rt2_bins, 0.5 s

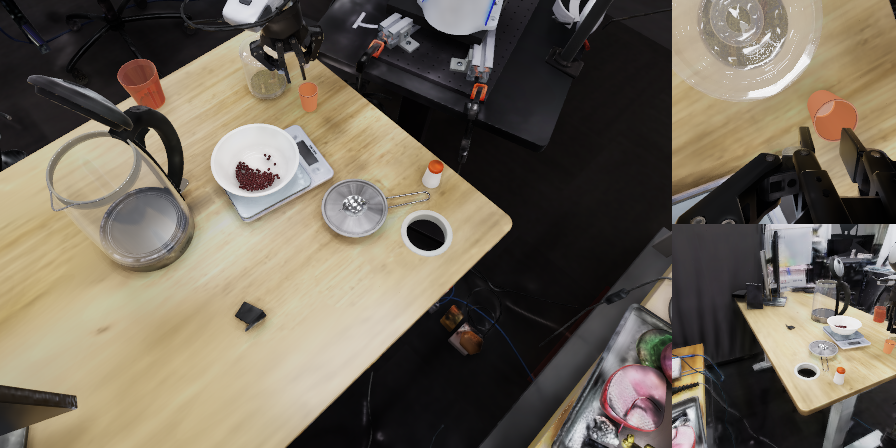R 353 -199 98, -8 9 -99, -66 74 12, 27. Camera 866 188 715, -39 -22 -89, -50 87 0

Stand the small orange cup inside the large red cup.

0 127 130 109 128 128 128 179
